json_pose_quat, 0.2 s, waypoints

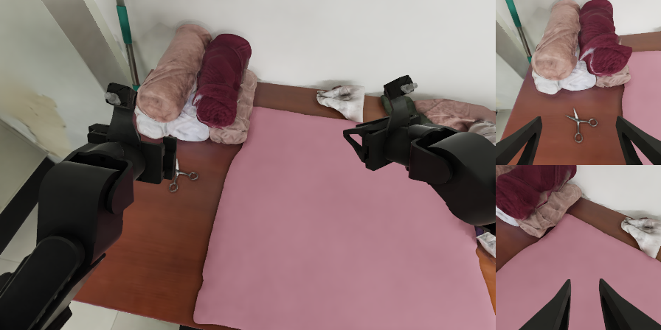R 498 -189 223, 74 34 -58, 42 -91 1, 29. L 461 198 247, 84 -3 -54, -13 -98 -14, 77. Base. Camera 219 26 567, 51 0 -86, 0 -100 1
{"right": {"position": [0.498, -0.189, 0.223], "rotation": [0.095, -0.867, -0.194, -0.448], "gripper": 0.029}, "left": {"position": [0.461, 0.198, 0.247], "rotation": [0.032, -0.872, 0.091, -0.479], "gripper": 0.077}, "base": [0.000, 0.000, 0.000]}

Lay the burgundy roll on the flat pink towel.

{"right": {"position": [0.498, -0.188, 0.224], "rotation": [0.097, -0.867, -0.194, -0.449], "gripper": 0.030}, "left": {"position": [0.489, 0.186, 0.250], "rotation": [0.042, -0.884, 0.090, -0.456], "gripper": 0.081}}
